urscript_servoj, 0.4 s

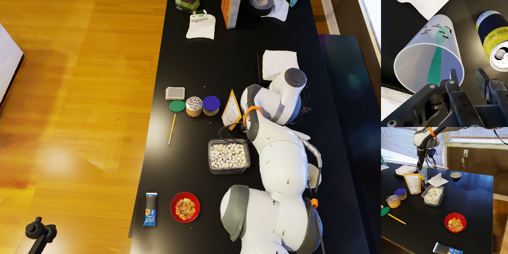R joints -4 57 4 -62 3 135 -35, 849 -4 184, 29 8 -95, -51 86 -9, 29. Camera 183 132 1138, 44 13 -89, 29 -96 0
servoj([-0.0673, 0.9912, 0.0695, -1.0797, 0.0438, 2.3644, -0.6073])
rq_move(170)

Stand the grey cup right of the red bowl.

servoj([-0.0677, 1.0413, 0.0724, -1.0471, 0.0427, 2.4016, -0.6160])
rq_move(169)
